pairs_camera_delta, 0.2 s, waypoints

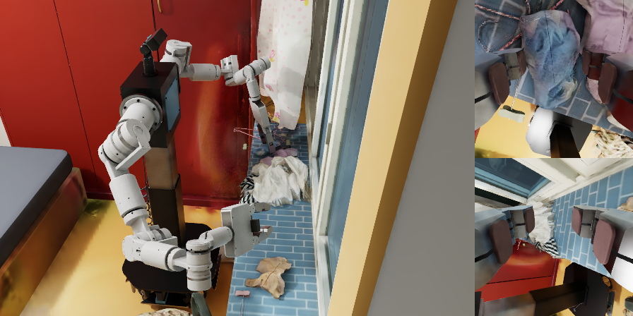R 107 222 1539, 48 -4 87, 7 100 0, 67. L 171 -68 2306, 25 80 54, 27 48 -84, 102. Camera 1276, 0 -83 -56

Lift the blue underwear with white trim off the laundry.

R: position x=+0 y=+0 z=+0 rotation rx=-0.1 ry=+0.0 rz=-0.1 grip=+2 | L: position x=+1 y=+3 z=+2 rotation rx=-0.2 ry=-0.1 rz=+0.0 grip=-1
